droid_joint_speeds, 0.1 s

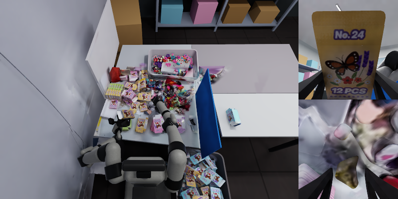R joints -52 -5 -44 -29 -1 59 -43, 546 -119 12, 2 0 -100, 69 -72 1, 45. L joints -9 55 -51 -107 98 -67 -82, 376 134 289, 20 -57 80, -94 -35 -1, 64. Camera -86 -30 1300, 50 1 -86, 1 -100 -1

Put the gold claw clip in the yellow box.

[-0.08, 0.16, -0.47, -0.17, 0.66, 0.02, 0.21, 0.58, 0.00, 0.00, 0.00, 0.00, 0.00, 0.00, 0.00, 0.41]
